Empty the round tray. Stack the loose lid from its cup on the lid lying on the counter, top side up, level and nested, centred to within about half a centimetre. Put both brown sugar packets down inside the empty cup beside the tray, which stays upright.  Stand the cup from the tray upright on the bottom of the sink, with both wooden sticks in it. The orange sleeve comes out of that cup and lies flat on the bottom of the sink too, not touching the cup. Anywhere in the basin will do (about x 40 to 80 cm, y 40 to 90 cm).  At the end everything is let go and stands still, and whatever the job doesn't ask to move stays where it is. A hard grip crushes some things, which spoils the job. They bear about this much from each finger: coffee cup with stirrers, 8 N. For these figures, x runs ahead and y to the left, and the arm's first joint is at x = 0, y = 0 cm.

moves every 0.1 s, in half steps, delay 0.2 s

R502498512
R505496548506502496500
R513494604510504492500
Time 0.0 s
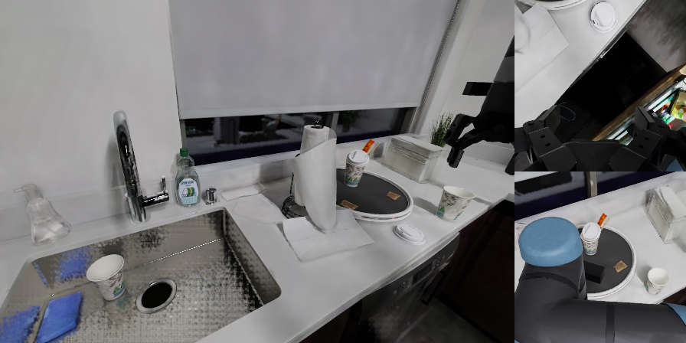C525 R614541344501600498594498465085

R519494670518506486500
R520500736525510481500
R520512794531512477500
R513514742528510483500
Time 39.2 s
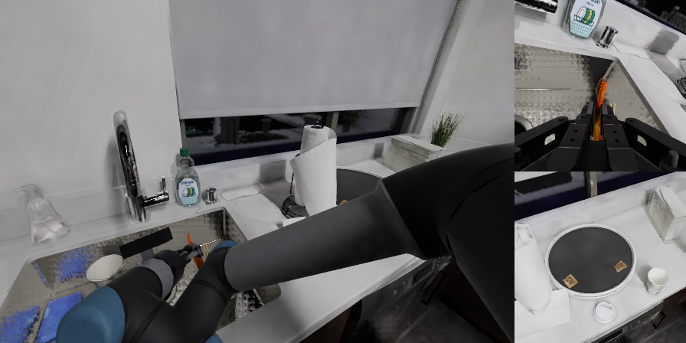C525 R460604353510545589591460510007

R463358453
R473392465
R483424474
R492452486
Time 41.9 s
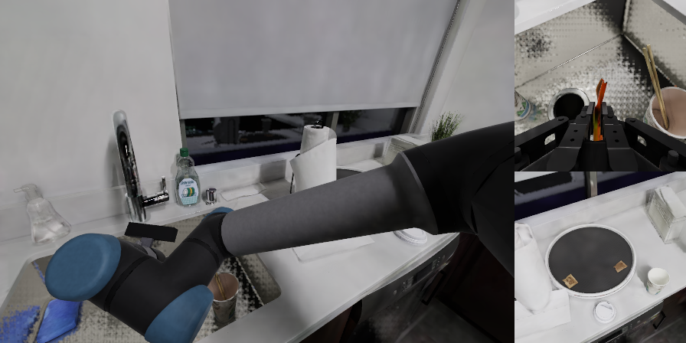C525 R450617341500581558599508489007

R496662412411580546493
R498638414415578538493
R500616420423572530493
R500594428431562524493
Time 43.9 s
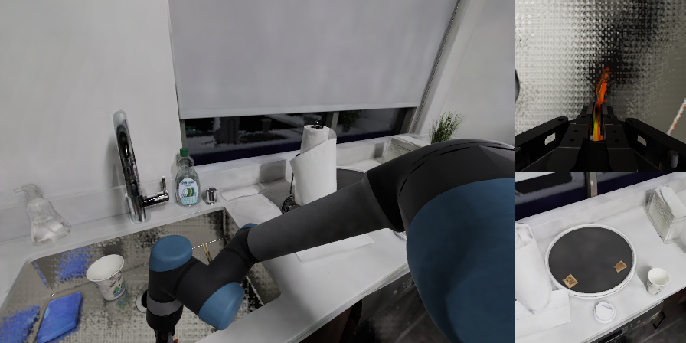C525 R448653320481598493561506421007

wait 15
R500510498
R500518498
R500516500500500500529
R500518500500500500529
R502516500500500500529
R502514500500500500529
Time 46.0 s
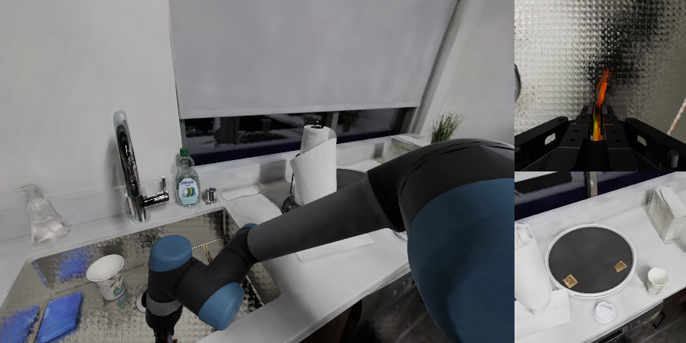C525 R448653320481598493561507421007

R502514498500500500517
R504514498
R504514498
R504512498
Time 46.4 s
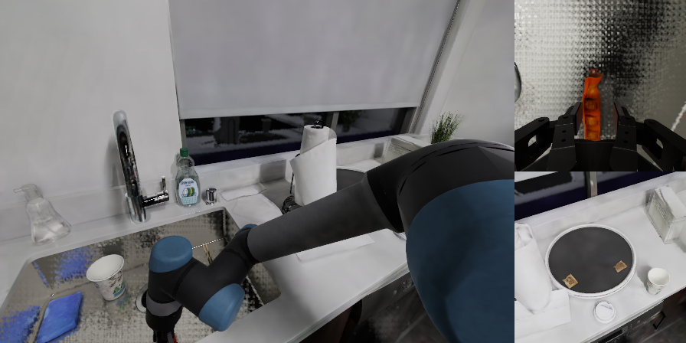C525 R448653320480598494561507421036

R502508498
R502504500
hold
hold
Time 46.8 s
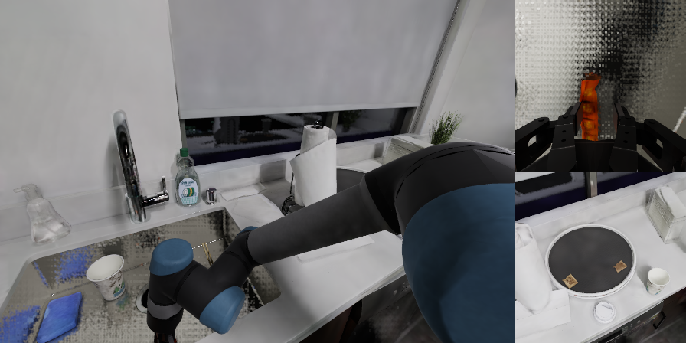C525 R448655320480598493561507421036

hold
R500466500
R500436500
R498396500
R498362502
R498340502
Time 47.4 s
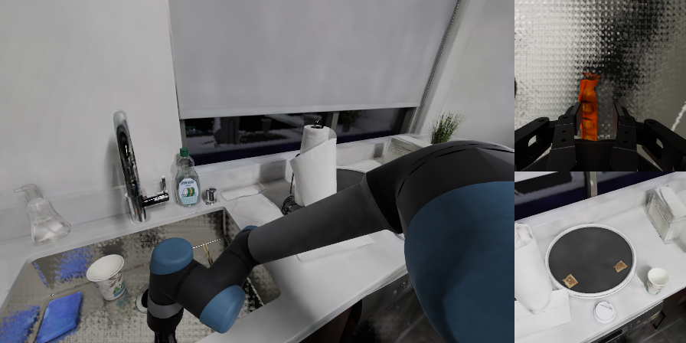C525 R448653319481598493561506421036

R498326502
R502320504502500500519
R502358504502500500519
R506356506502498500519
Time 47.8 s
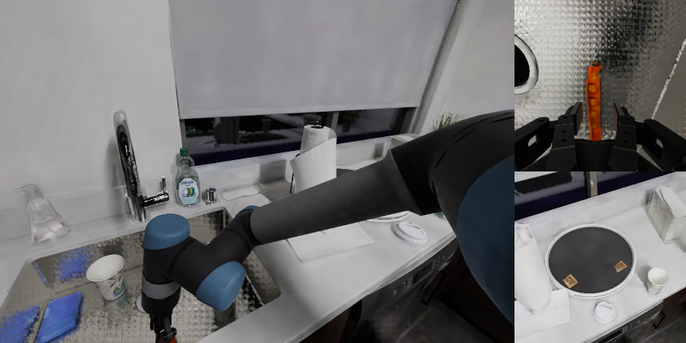C525 R448637319481598493561506421036

R518372512504494502519
R530376517508492502505
R526404517506492502500
R522432515506494502500
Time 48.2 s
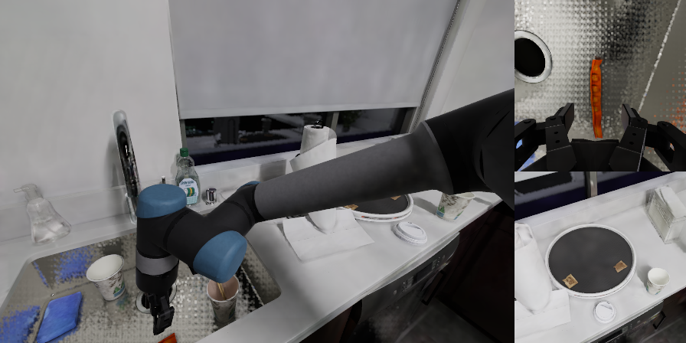C525 R450622319482598493562506422055

R514456512
R508472508
R504480508
R502482506
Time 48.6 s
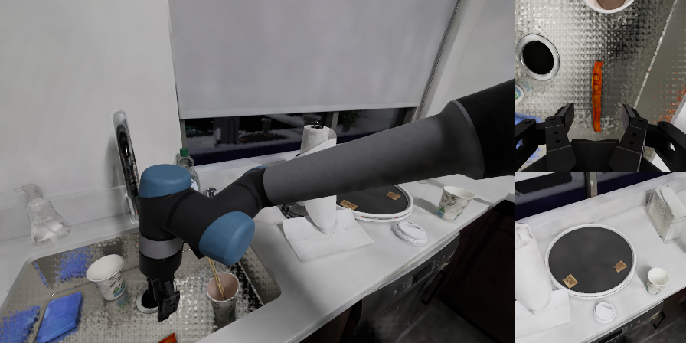C525 R452614321482598495564508424055

R500486506
R500490504
R500494502
hold
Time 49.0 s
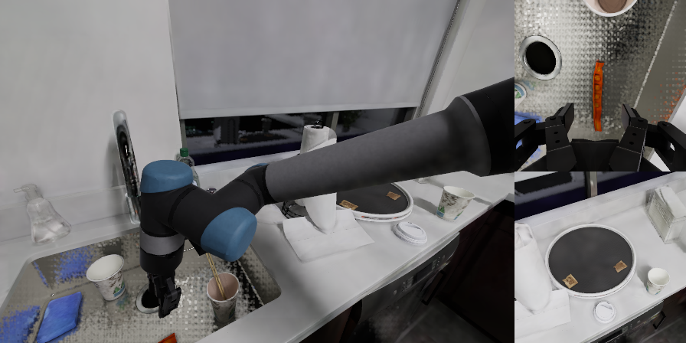C525 R453612321481598496565509424055

hold
hold
hold
hold
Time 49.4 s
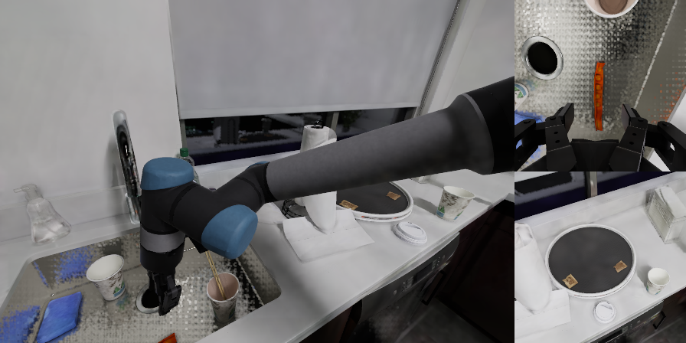C525 R453611322481598496564509424055

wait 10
R502500504
R508496514500498500500
R521488531502494502500
R536476555504490504500
R554464579508486506500
R573448600510480510500
R591438618514476512500
R610430631516472514500
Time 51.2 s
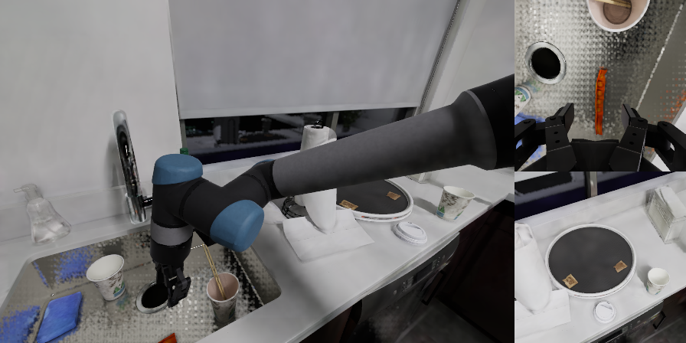C525 R456610327481598496567510426055

R628424643520468513500
R648418648524466513500
R666416652528462513500
R682414649530460511500
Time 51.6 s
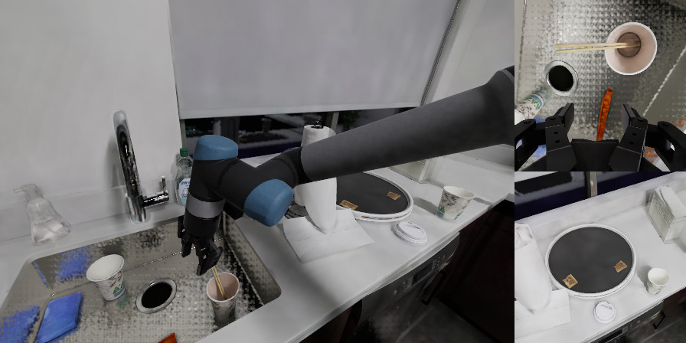C525 R468604341476597500574518435055

R698414645534458511500
R710416634536458509500
R665436600528468507500
R671438589532468505500
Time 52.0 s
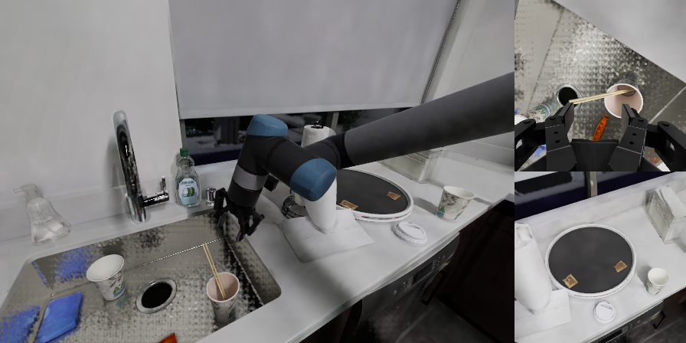C525 R489594359471596507582528451055

R678442581534466501500
R698440577538462499500
R714442570542460497500
R722444558544460495500
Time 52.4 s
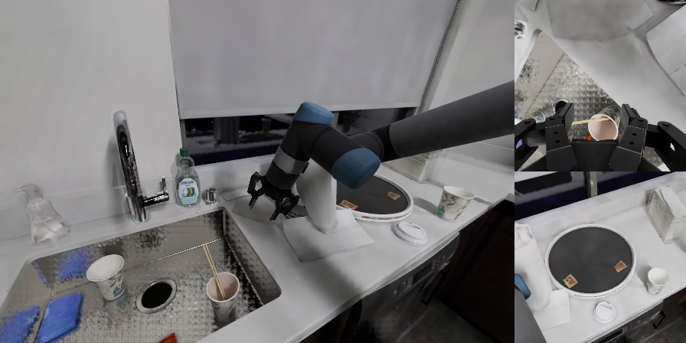C525 R510588371468593515588535467055

R721450546546460491500
R717456532546462489500
R707464518546462485500
R694470507544464483500
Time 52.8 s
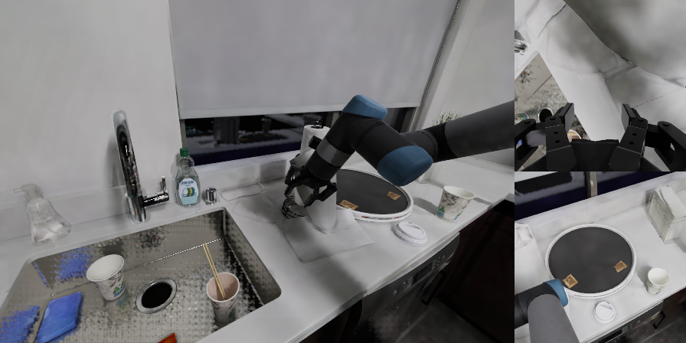C525 R536582379466591525592537489055

R680476497541466481500
R664480490537470481500
R646484484535472481500
R628488481531476481500
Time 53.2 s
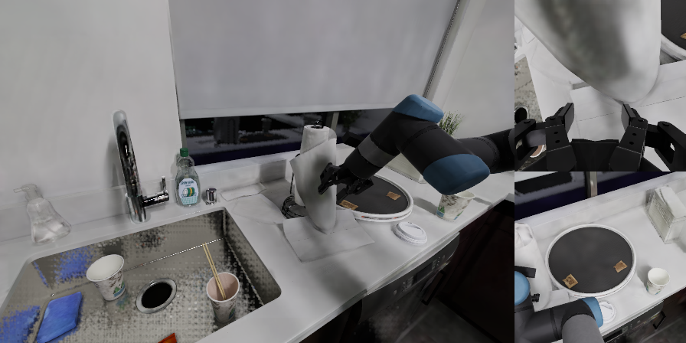C525 R560578381467587536594531509055

R609492479527480481500
R592494481524484483500
R572496484518486486500
R552496489514490490500
